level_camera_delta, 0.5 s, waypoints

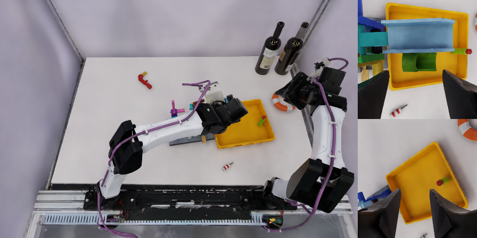R 370 734 510, -13 64 75, 80 52 -30, 41. L 147 790 452, 17 66 73, 92 -37 12, 70. Camera 970, -2 87 49, 100 3 0

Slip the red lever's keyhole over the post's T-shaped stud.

R500500500500500499501 L483400536519486487501
